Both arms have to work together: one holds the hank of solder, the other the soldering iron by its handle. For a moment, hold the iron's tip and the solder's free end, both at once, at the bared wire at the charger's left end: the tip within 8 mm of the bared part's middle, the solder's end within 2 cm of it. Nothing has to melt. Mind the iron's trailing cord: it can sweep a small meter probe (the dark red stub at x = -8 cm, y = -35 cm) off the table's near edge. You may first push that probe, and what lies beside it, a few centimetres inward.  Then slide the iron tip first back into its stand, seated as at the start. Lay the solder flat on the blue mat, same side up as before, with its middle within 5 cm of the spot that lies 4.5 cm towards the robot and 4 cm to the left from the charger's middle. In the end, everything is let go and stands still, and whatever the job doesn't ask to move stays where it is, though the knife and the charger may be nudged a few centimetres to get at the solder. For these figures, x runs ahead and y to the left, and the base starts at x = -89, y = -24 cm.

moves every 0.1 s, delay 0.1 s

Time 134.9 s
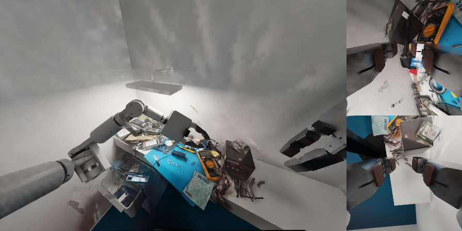C530 R613585309480597515560500580059e683530254 L551612361585553498449580468051e399593324 E500530

done
